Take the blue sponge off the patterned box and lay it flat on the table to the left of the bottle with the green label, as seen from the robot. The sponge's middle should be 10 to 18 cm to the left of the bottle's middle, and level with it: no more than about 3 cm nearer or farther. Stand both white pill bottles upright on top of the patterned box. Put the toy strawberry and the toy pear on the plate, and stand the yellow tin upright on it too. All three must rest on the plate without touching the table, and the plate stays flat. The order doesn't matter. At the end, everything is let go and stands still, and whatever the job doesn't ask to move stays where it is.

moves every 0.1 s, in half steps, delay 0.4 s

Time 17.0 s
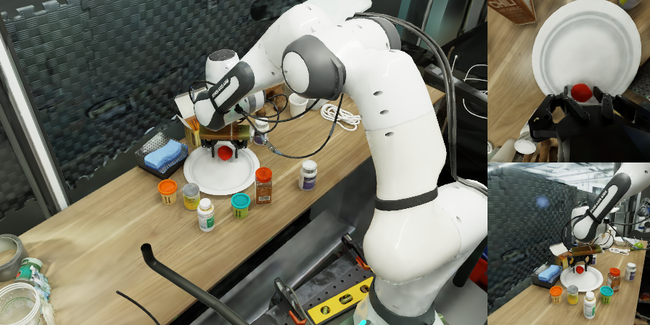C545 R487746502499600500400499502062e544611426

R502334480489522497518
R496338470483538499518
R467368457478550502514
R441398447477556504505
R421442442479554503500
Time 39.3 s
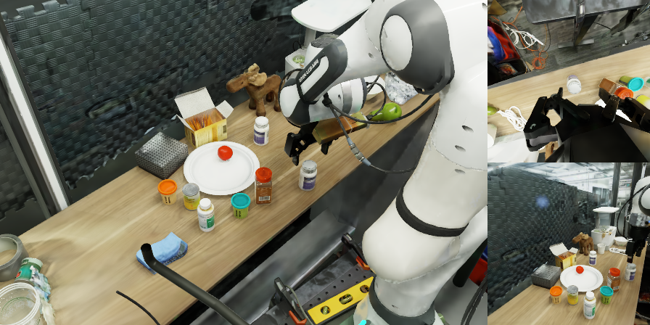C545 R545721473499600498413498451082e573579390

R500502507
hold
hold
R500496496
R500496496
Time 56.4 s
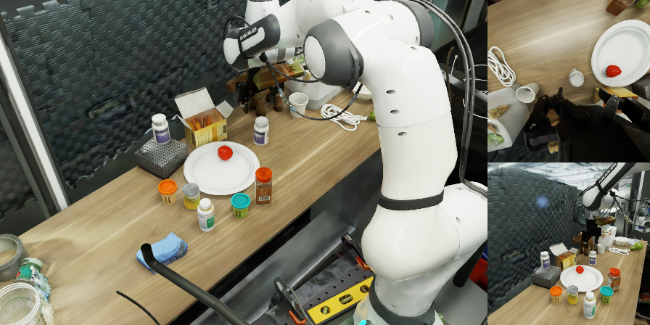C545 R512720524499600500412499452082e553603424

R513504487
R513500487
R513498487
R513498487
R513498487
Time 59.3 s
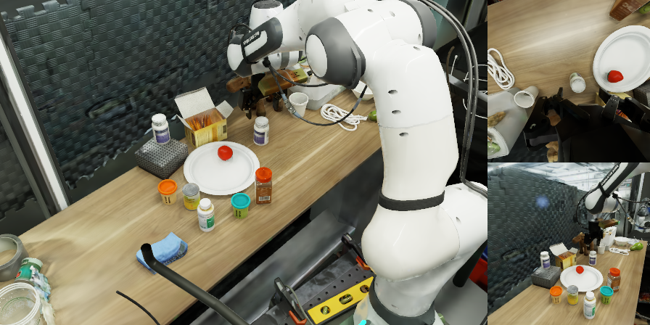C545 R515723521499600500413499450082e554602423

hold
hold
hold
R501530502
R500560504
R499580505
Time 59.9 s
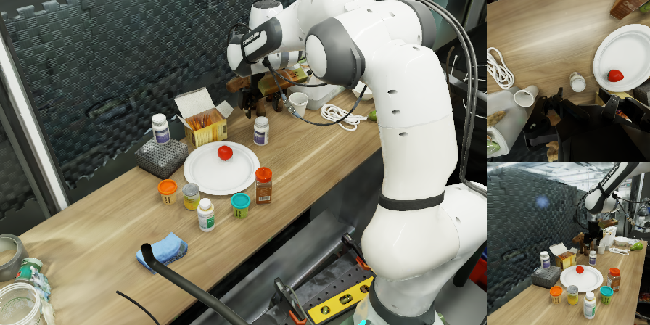C545 R514722522499600500413499450082e553603424

R498590508
R496576509
R494558510
R494538510
R493524509
R494514506
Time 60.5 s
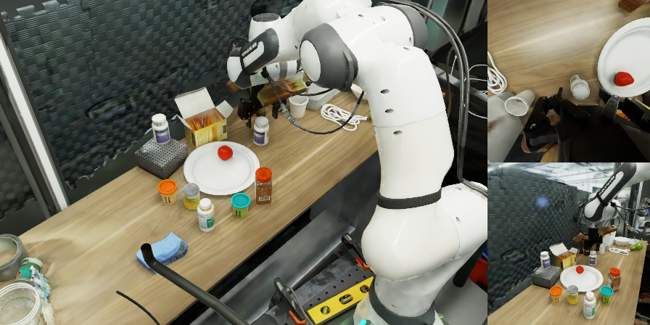C545 R515733522500600499413499451082e552607427

R496510505
R497506502501500502460
R497504502501500502460
R497502502501500502460
R497500502501500502460
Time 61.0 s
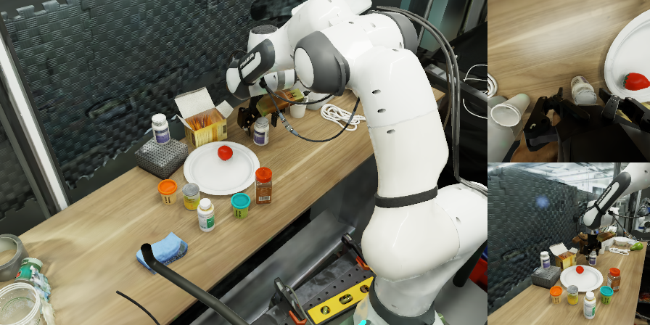C545 R514740523500600499413500451082e550611430

R497500499500500500460
R497500499500500500460
R497500499500500500460
R497500499500500500460
R502470492500500500460
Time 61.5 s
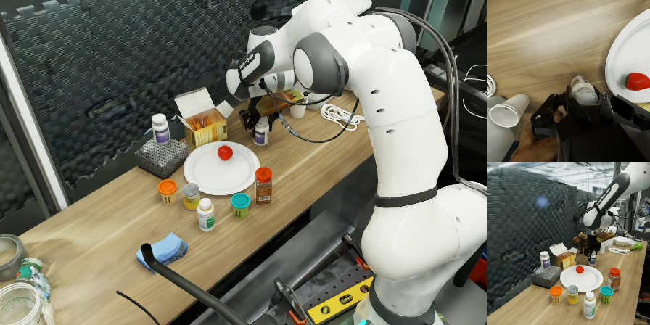C545 R514741523500600500413500451048e550612430

R505440485
R507396484
R510358482
R513378476
R516412472
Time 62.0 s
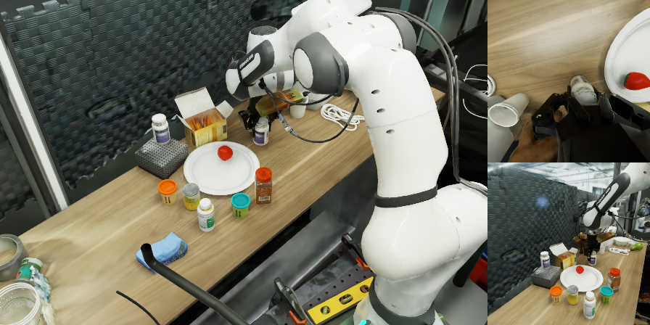C545 R514741523500600500413500451046e550612430

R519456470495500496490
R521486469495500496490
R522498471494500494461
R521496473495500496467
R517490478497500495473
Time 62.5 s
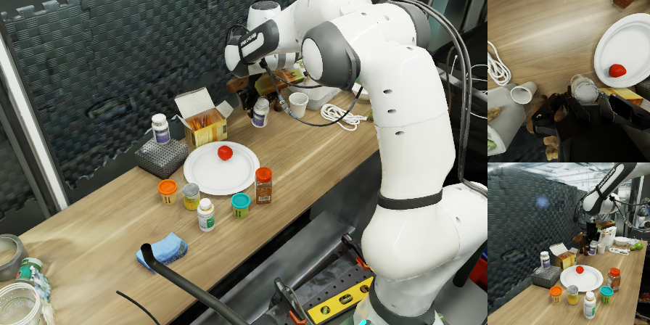C545 R512723525497600502413498451043e552605425

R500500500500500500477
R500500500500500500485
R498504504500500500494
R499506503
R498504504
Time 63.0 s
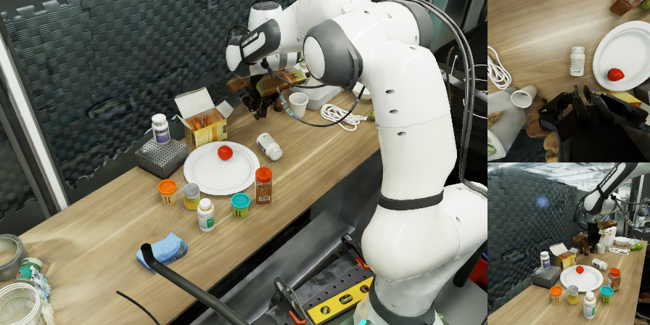C545 R513724522498600500413498451016e553603425

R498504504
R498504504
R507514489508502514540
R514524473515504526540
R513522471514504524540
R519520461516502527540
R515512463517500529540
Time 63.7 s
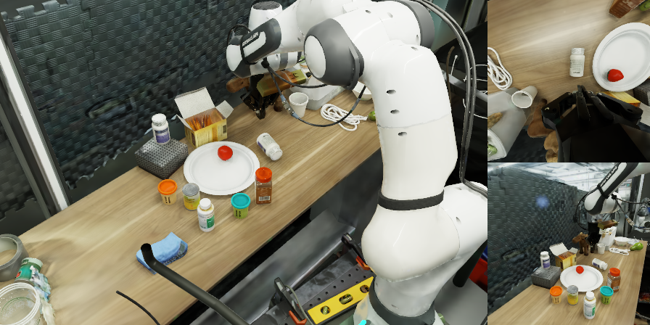C545 R514724522498600500413498451002e554602424

R512508462518500531537
R513504471514500524528
R514500477514500520519
R511498484512500516510
R508498486512500516500
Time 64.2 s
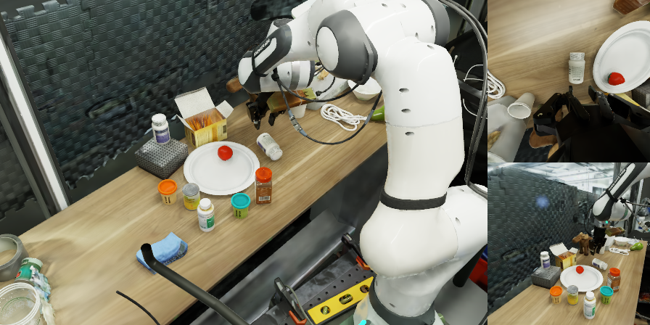C545 R516729517485599508412490453044e558599422

R507500489512500516500
R508502490514500515500
R509502492513500513500
R510500494512500512500
R509496499510500508500
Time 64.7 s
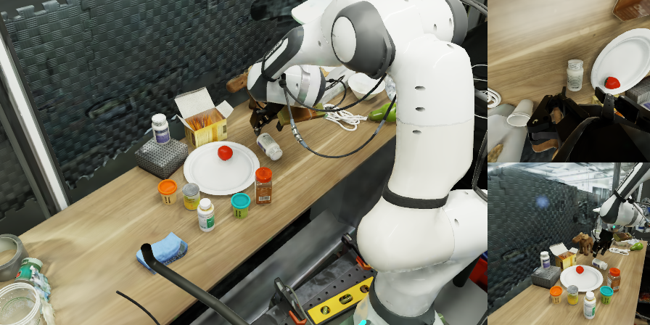C545 R518731512475596513413483454067e564596420

R507494503509500507500
R504492507507500503500
R502490508507500503500
R502490511507500503500
R502492511507500503500
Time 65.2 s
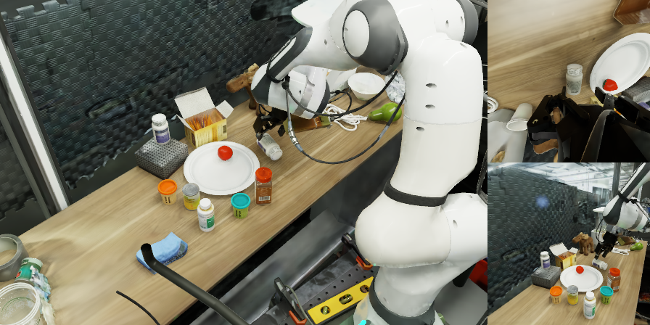C545 R519733509468594516414479453067e568595421

R502494508
R503496505
hold
hold
hold
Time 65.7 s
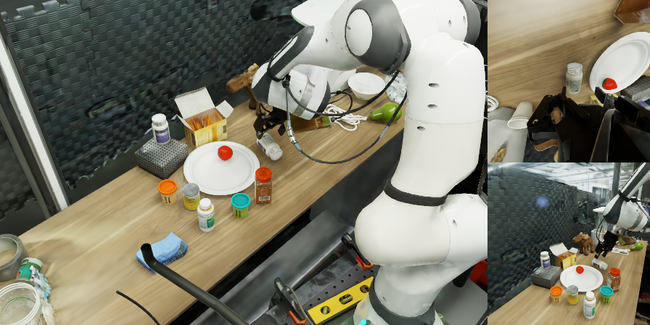C545 R519732510467593518415479453067e568595421

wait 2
R499530503
R497560507500502500500
R497560507
R494570510
R492572514
R491562520
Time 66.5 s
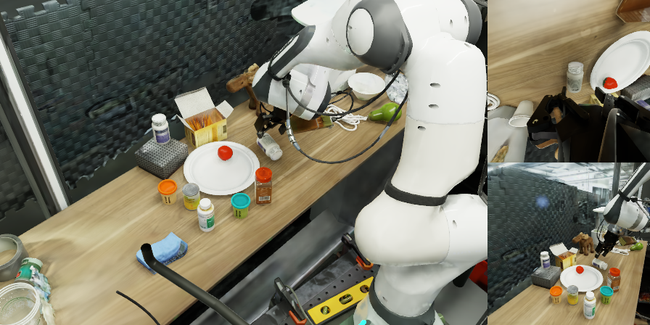C545 R519732510467592519415479452067e569595421

R488556523
R488544526
R487536524
R488526523
R489522521
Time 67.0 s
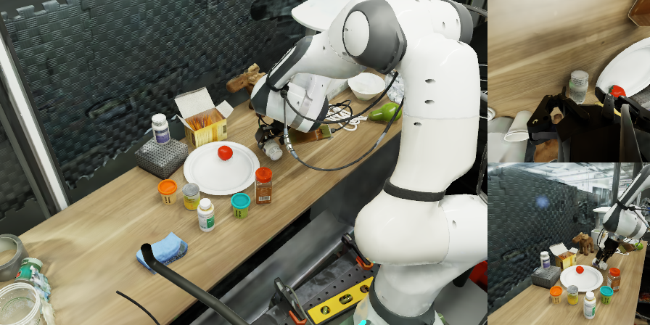C545 R520741509468593519414480453067e569600426

R491518520501502502460
R491518520501502502460
R490518518501500502460
R490518518500500500460
R490518515498500501460
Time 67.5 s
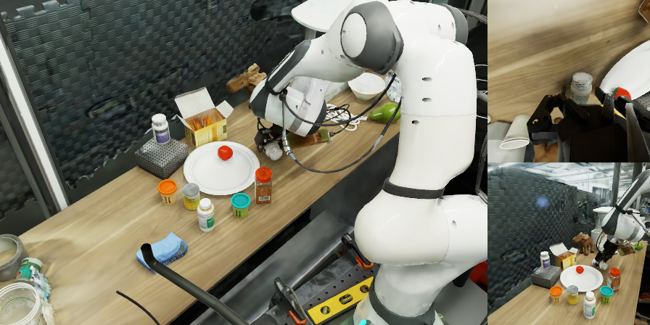C545 R520744510468593519414480453066e569602429

R494518510498500501460
R500488496497500499460
R504458484
R505412481
R505368481
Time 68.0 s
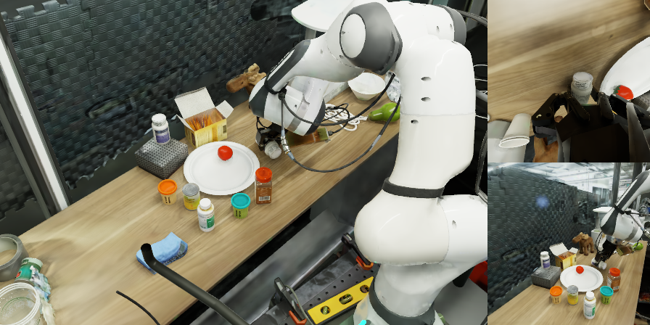C545 R519745512467592520414480453046e568603429

R507380477
R510410471
R515450463495500496490
R518480464494500494490
R516492467492502495490
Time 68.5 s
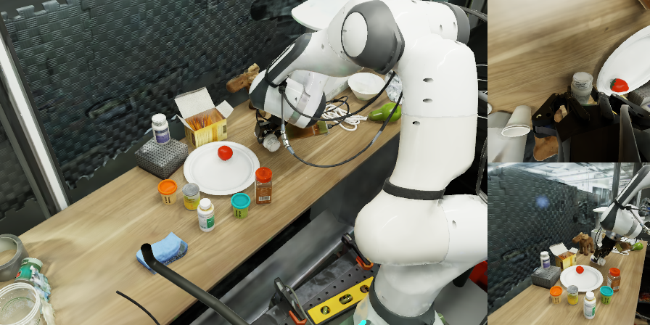C545 R518737514466592521415479453046e569600427

R514492473494502494490
R511486479
R505484485
R501486490
R501494495
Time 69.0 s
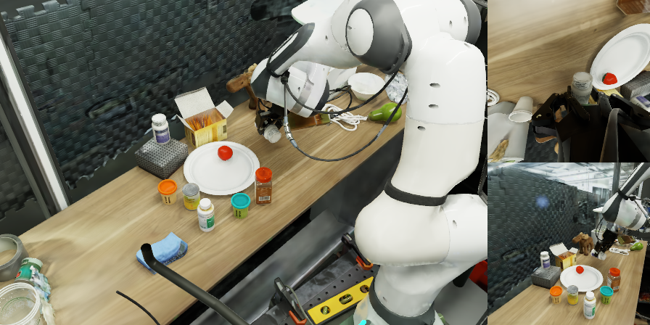C545 R518730512466592521414479453046e569595420

hold
R502506503
R500506504
R499506505
R497506507
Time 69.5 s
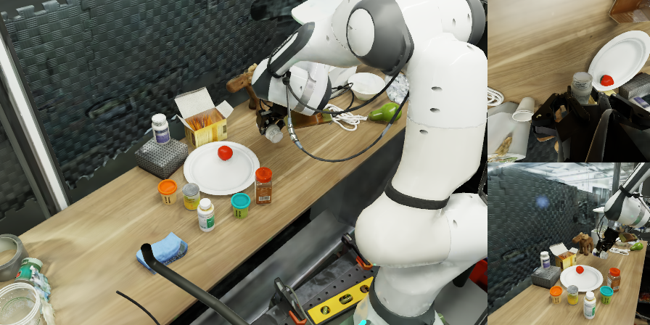C545 R519727510468593520414480453046e568592417

R496506505
R497506507
R497506507
R497504507
R497504507
R497502507
R497500507
R497500507
R498500504
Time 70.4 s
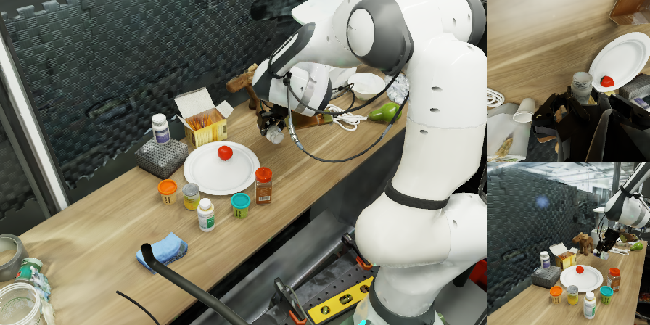C545 R520728509468593519414480453046e568592417

hold
hold
hold
hold
R494496494496492498490
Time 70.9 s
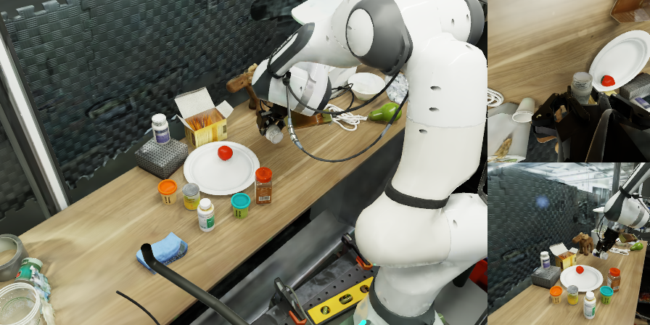C545 R519728510468593519414480454046e568593418

R488492488492484495490
R483490482489480493490
R481486479486478492490
R482484478487478489490
R481484476486478488490
R483482475486478488490
R483482475486480488490
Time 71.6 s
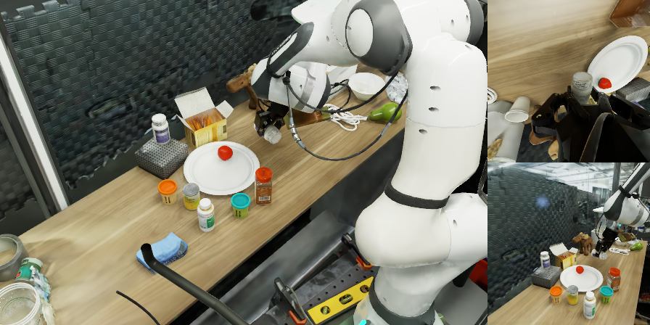C545 R517728509469594515417480447046e568593418

R486480476487480487490
R486482476487480487490
R486482476486478485490
R485482474488478484490
R484482477488478484490
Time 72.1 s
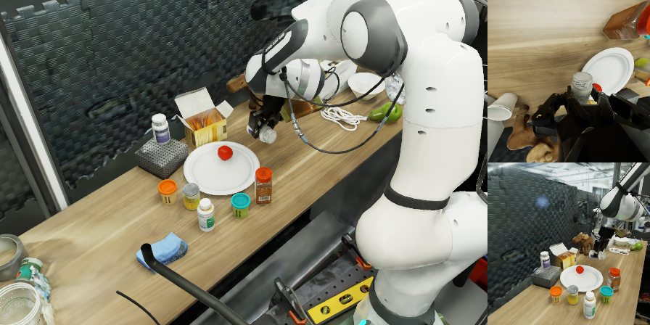C545 R513726505473596503425481436046e566593418

R482484478488480484490
R483486480488480484490
R484488481490480483490
R483490482490478483490
R483490482490478483490
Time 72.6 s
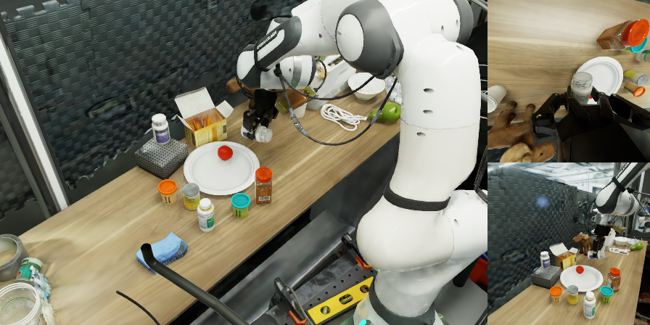C545 R510723501481598493435483426046e563593417

R481490483490478483490
R481490483491478482490
R475486478491472477490
R468484473491464473490
R459480471491458468490
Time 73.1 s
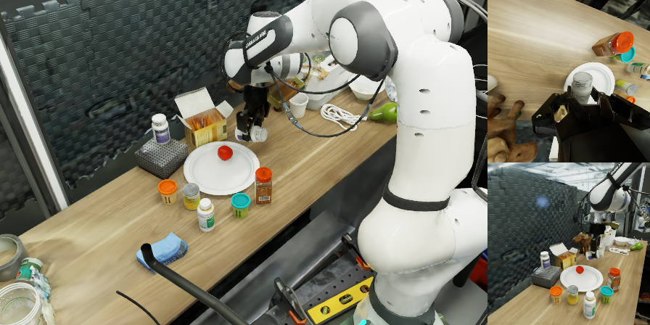C545 R506721497492599486445484418046e560594417

R455480471491454468490
R452482475492452467490
R453484477492452467490
R453486479494450466490
R450486479496450465490
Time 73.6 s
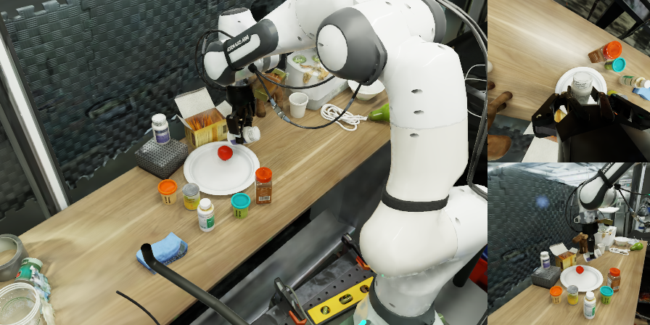C545 R501719492510598482461487409046e555597418

R448486480498450466490
R447484481498452466490
R445484482501452467490
R446484483503452466490
R445486486504450467490
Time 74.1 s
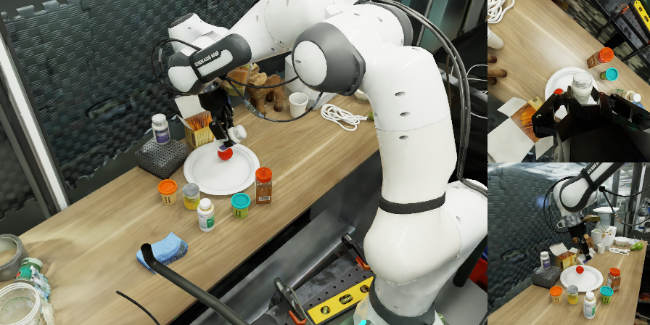C545 R493716487534593487488491401046e545602417

R444488484506450466490
R443488487508452467490
R442488488510452466490
R441488491511452468490
R442486493514452468490
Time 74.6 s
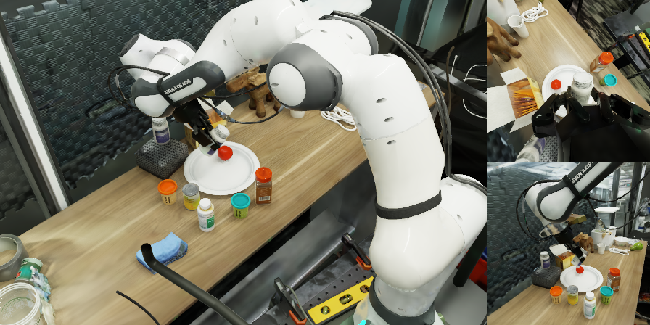C545 R483714484554584505518494402046e533608415

R444486496515452470490
R443484499517454469490
R445484502519454470490
R443484506520454472490
R443486510523454472490
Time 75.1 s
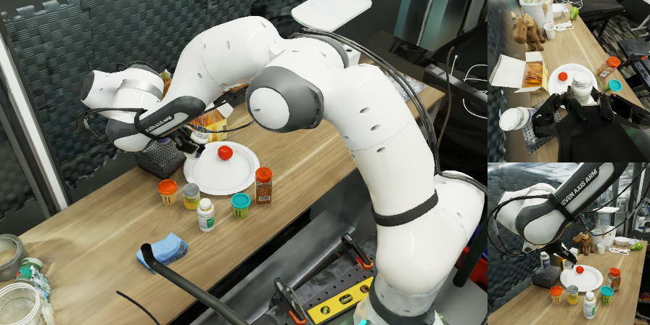C545 R471713482563572530546497411046e524613409

R444488515524452474490
R446492523525452476490
R447496529524450478490
R452500533525450480490
R456502536526450482490
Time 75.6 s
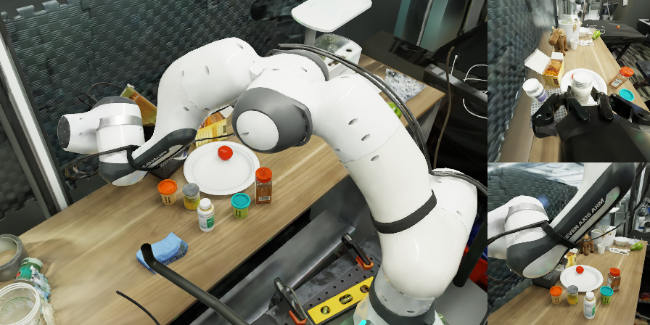C545 R460711483560556558570499428046e517617403

R461520532518464487490
R469534526510478494490
R474542523506490499490
R473538521504494500490
R472530519
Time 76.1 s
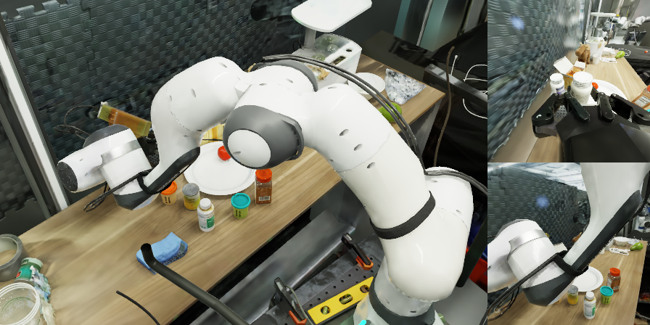C545 R449711489544537582588499453046e513620399

R475526513
R481522507
R486520504
R488520503
R490518503
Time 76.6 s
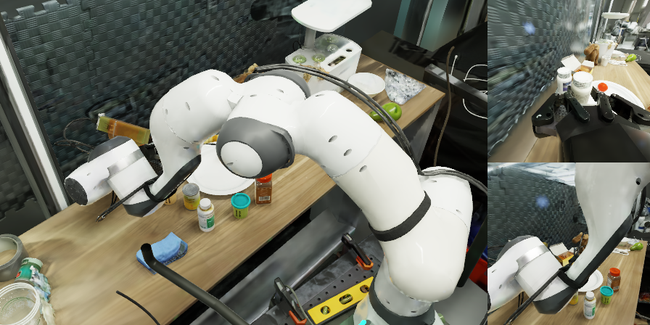C545 R446718492539533586591498459046e511626400

R490516503
R490516503
R491510501
R491510501
R493510500
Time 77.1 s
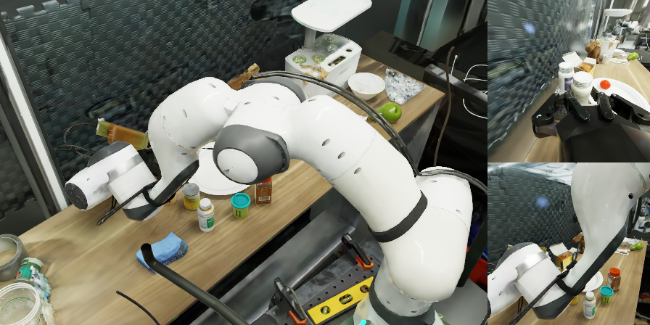C545 R445722493539533586591498459046e510629400

R493510500
R493510500
R493510500
R495510499
R495510499
R496510498
R496510498
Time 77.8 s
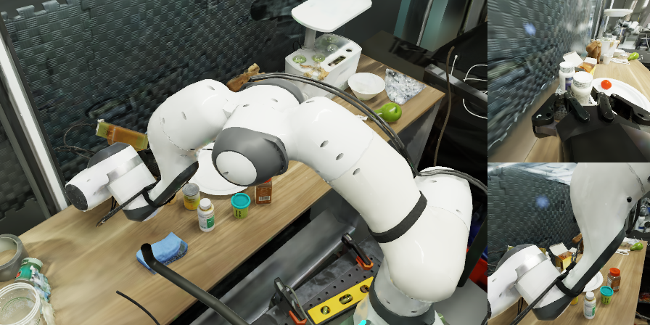C545 R445722493539533586591498459046e509630400

R499510498
R499510498
R499510498
R501510497497500502523
R501510497497500502523
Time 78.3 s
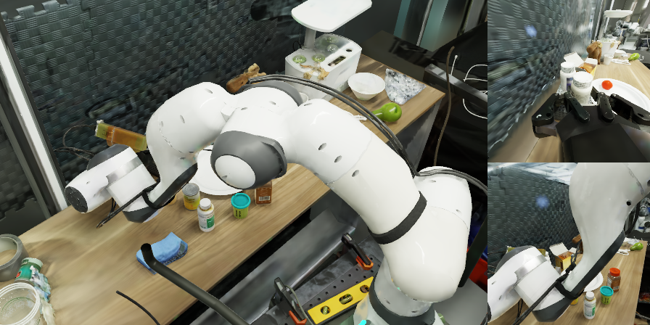C545 R444722494539531587591499460046e509631399

R501508497497500502523
R505502497498502501515
R496480477500504500506
R485464455
R487454427
R495446405
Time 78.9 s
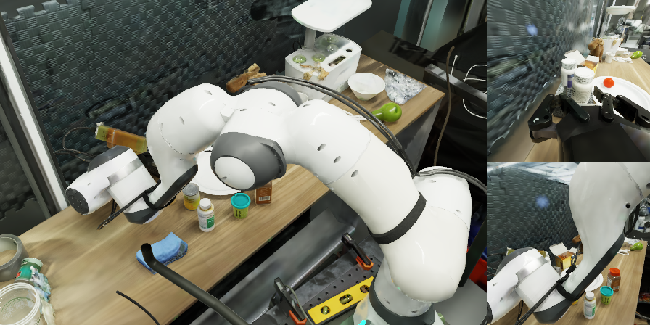C545 R443725493537533587592500461065e508632399

R507440394498506497500
R518450417498506497500
R538458431493516500514
R551466442486526504514
R556472450479538508511
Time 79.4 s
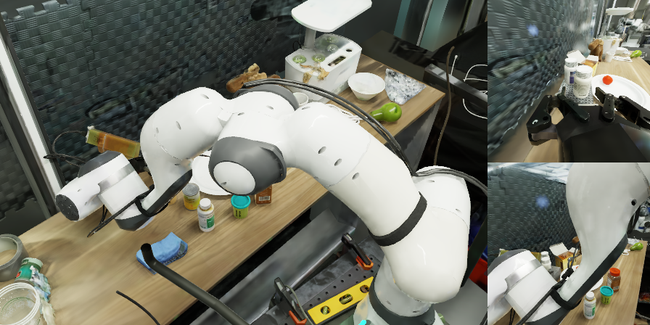C545 R439722487536533587592501462069e507631397

R551474456476546510500
R544476460473550514500
R537480464473550514500
R534484468471550515500
R530490468473550516500
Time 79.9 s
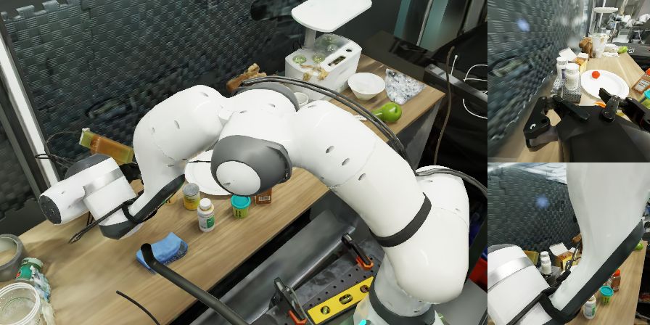C545 R441718475544539581588501452082e508627393

R530494468474550518500
R527498468476550519500
R529500466477552520500
R529500466477552520500
R529498466478552522500
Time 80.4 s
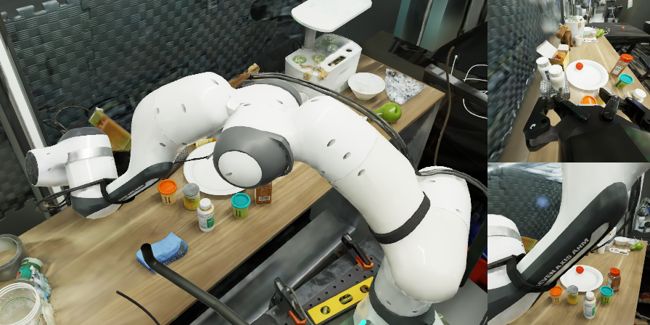C545 R446716470559555559570502429082e509627396

R529496466481552523500
R532494467482550525500
R533490466484550524500
R533486466486550527500
R533482466489548528500
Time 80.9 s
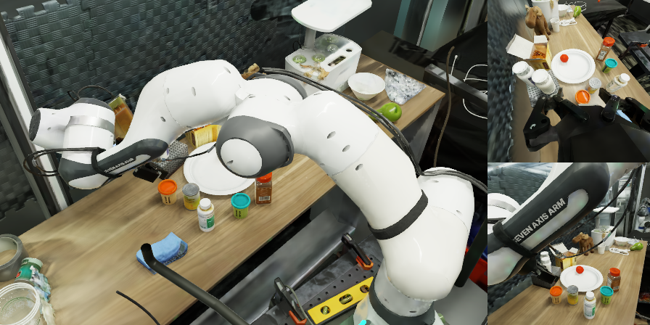C545 R450718467562570534546502411082e511628402

R537482464491548528500
R543482463491546528500
R545484462494546529500
R549484461496546528500
R553484459498546527500
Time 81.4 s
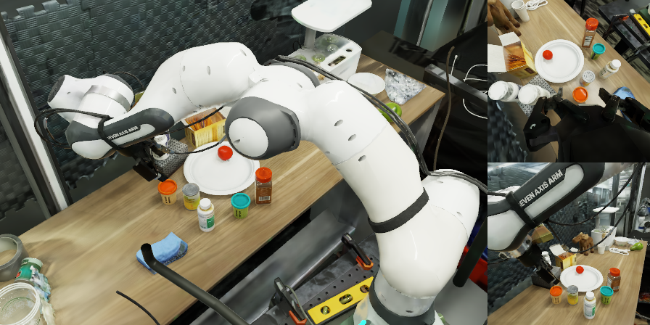C545 R453720465556582510516501401082e516624408

R553484457500546528500
R553486457502546527500
R554486454504546526500
R554488454505546525500
R554490454508546525500
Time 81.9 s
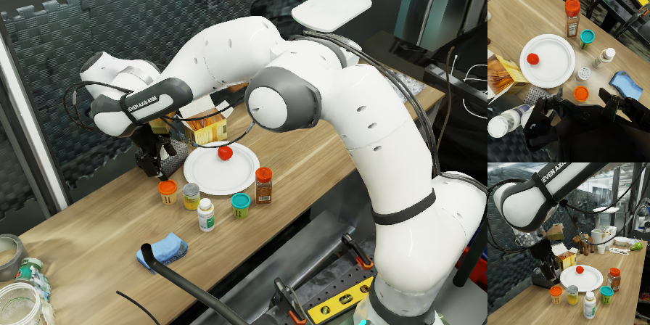C545 R456721465539592495486501401082e525614412

R552494455510546524500
R553496457510544524500
R552500458512544523500
R549502461513544522500
R546496463510532513500
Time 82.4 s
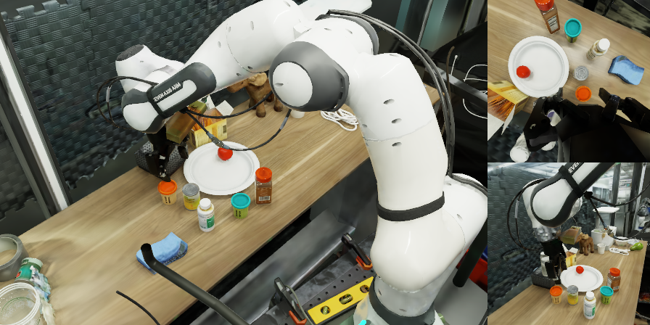C545 R459723464519598491457500410082e535603411

R541496464507522508500
R533496466503514505500
R528500469503512505500
R525504471502510503500
R525504471502510503500
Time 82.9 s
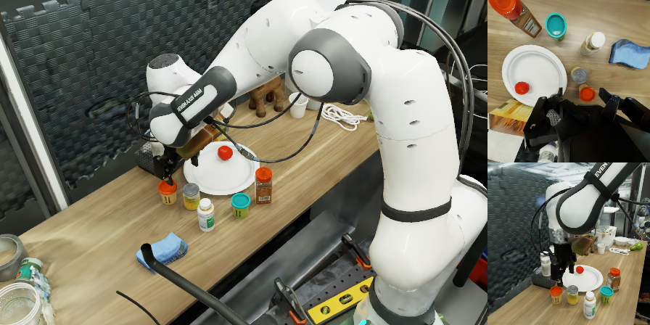C545 R463726462503600497435500424082e541596407

R523500472501506502500
R523494472
R521490473
R520486474
R520486474
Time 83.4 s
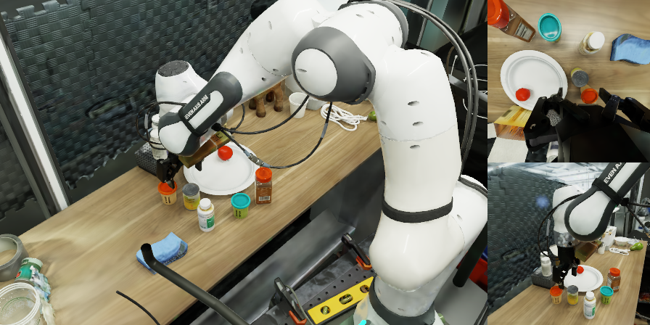C545 R464729462499600500429499430082e542595406

R519486473
R518486475
R514490480
R510494489
R507498496
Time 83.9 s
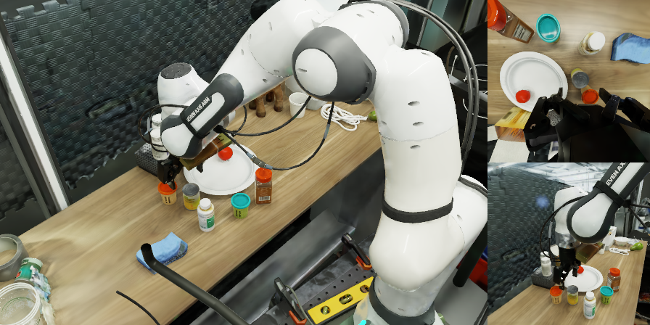C545 R464729461498600500428499430082e543595406

hold
R499504503
R497504502
R497504502
R497504502
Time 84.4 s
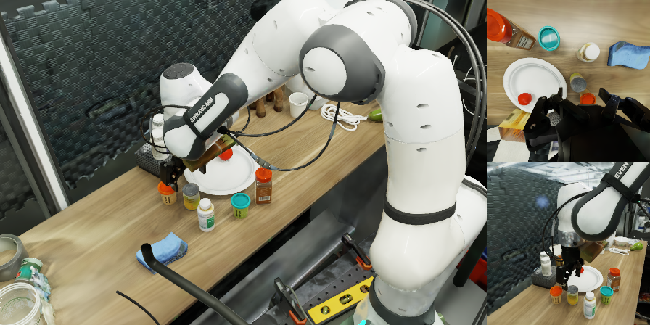C545 R467727458499600500428499430082e544592403

R497504502
R497504502
R497504502
R497504502
R497504502
R497504502
R495502503
R495500503
R495500503
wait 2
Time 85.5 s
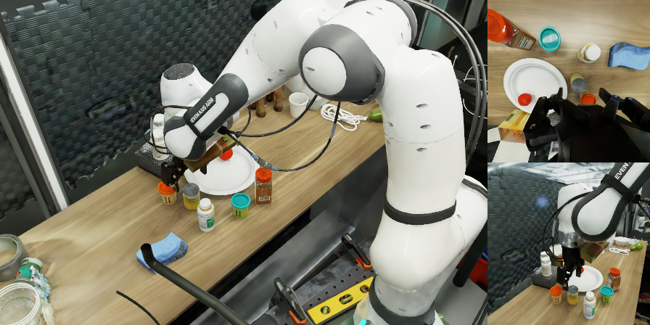C545 R467728458499600500429499430082e544592403

hold
hold
hold
hold
R500526500
